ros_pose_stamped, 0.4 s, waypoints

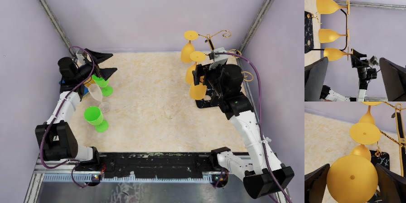R 343 -214 330, 94 29 -19, 30 -96 2, 75. L 393 196 325, 69 -72 -3, 5 0 100, 86. Camera -162 -15 954, 48 3 -87, 1 -100 -3
right_pose: {position: {x: 0.3428, y: -0.2137, z: 0.3297}, orientation: {x: -0.762, y: -0.121, z: -0.630, w: 0.088}}
right_gripper: {position: 0.0749}
left_pose: {position: {x: 0.3934, y: 0.1958, z: 0.3254}, orientation: {x: 0.661, y: 0.281, z: 0.248, w: 0.650}}
left_gripper: {position: 0.0864}

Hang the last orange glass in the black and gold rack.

right_pose: {position: {x: 0.3388, y: -0.1996, z: 0.3472}, orientation: {x: -0.752, y: -0.104, z: -0.645, w: 0.086}}
right_gripper: {position: 0.0626}
left_gripper: {position: 0.0868}
